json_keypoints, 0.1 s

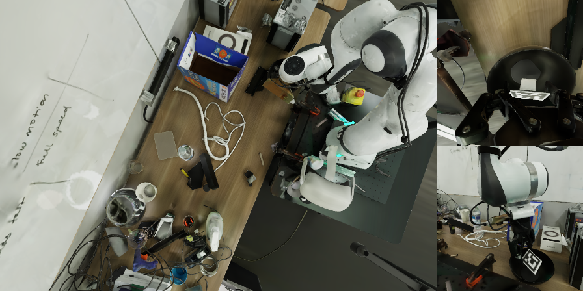R 325 -182 88, -5 -20 -98, 97 -23 0, 67. Camera 441 323 1407, 3 -7 -100, -91 -41 0
{"arm": {"points": [331.6, -158.0, 205.4, 283.4, -171.8, 88.1, 367.5, -192.1, 87.9]}}

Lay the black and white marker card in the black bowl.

{"arm": {"points": [338.2, -160.4, 173.0, 309.0, -179.8, 55.9, 354.3, -191.3, 55.8]}}
